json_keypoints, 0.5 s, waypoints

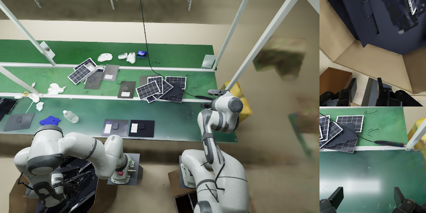R 347 -347 409, 47 -1 -88, -1 -100 0, 88. L -198 589 12, 1 -35 -94, 88 45 -16, 40. Camera -132 -33 1265, 47 3 -88, 5 -100 -1
{"right": {"points": [290.5, -346.2, 514.4, 348.2, -293.0, 408.7, 346.7, -401.2, 408.9]}, "left": {"points": [-199.4, 631.2, 124.1, -171.5, 602.6, 7.0, -224.7, 575.6, 16.5]}}

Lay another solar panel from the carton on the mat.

{"left": {"points": [-392.1, 642.2, 36.5, -324.2, 657.4, -65.8, -370.2, 622.0, -83.6]}}
